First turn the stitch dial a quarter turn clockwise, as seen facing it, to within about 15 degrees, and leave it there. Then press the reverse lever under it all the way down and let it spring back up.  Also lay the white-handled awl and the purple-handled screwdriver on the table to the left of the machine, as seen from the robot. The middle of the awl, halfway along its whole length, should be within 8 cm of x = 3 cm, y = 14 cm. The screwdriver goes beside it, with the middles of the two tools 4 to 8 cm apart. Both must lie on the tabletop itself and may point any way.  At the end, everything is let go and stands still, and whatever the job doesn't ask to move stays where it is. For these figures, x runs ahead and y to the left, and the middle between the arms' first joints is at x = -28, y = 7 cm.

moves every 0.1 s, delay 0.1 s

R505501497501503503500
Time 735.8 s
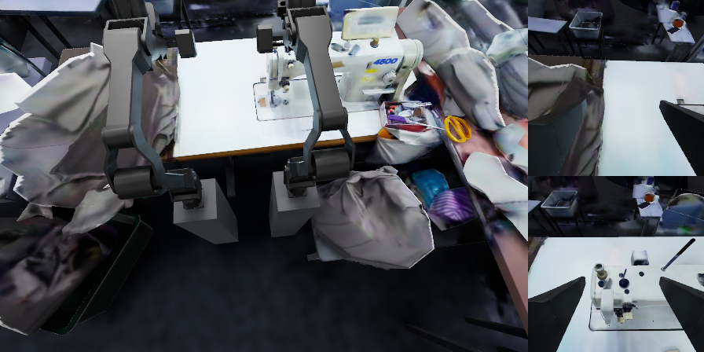C570 R518626399492565575599500510086 L433626391492565575599500511085

R511502494501507506500
R520503488503512510500
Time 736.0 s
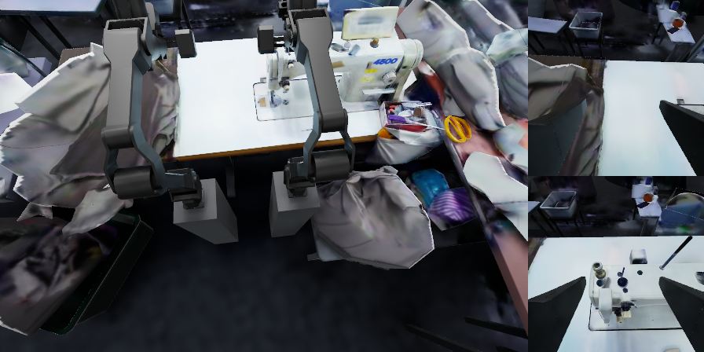C570 R519627398493565576600502508086 L433626391492565575599500511085

R526504484505516513500
R532505480506521517500
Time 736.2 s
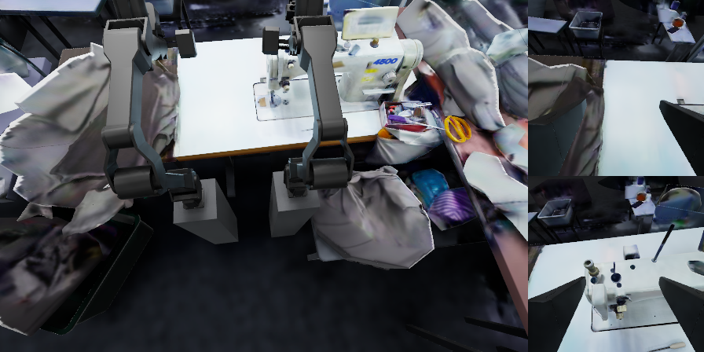C570 R523627396495562578600509498086 L433626391492565575599500511085

R535506478507523520500
R538506479509525520500
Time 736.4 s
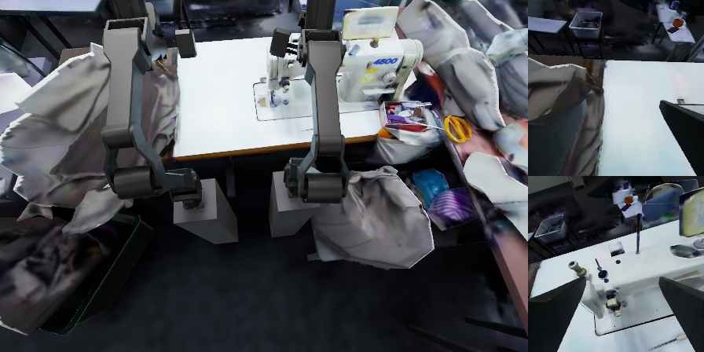C570 R530628392500559581596522484086 L433626391492565575599500511085

R538508480510525519500
R538510483510524519500
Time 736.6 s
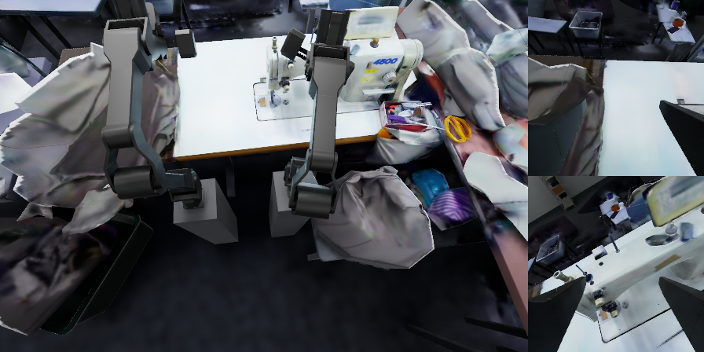C570 R538630388507554584588536469086 L433626391492565575599500511085

R539510486512524519500
R540513489513523519500
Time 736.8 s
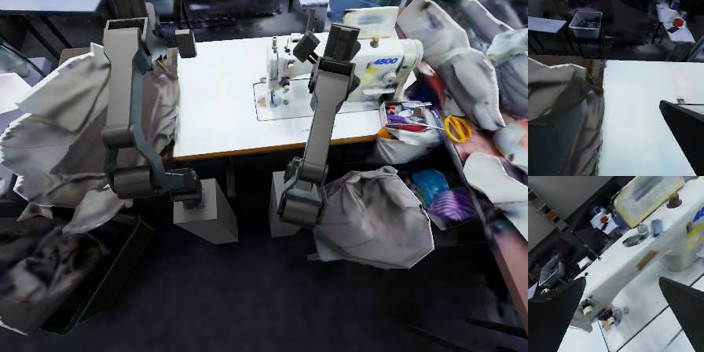C570 R546632385515549586576549458086 L433626391492565575599500511085

R541515491514523519500
R542518495515522519492
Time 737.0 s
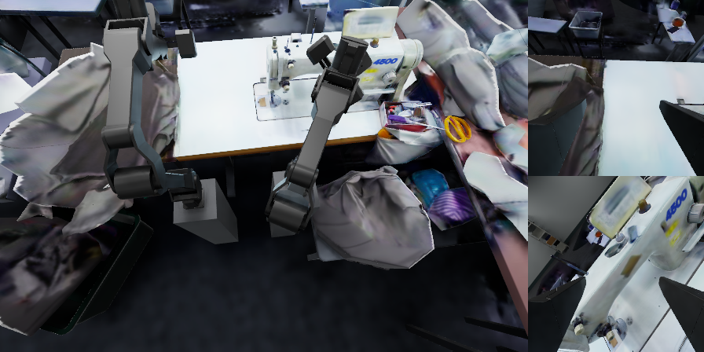C570 R554634383524544587561563451086 L433626391492565575599500511085

R542520498517521519492
R546525502518519519491
